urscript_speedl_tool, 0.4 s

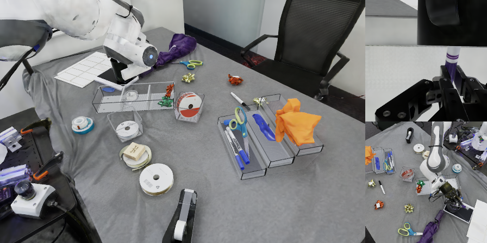R -337 443 1004, -59 24 77, -79 0 -61, 14. Camera 602, -4 67 74, 100 6 0

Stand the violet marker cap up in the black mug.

speedl(in_tool([0.000, 0.000, 0.001, 0.01, 0.00, 0.01]), a=5)
rq_move(157)
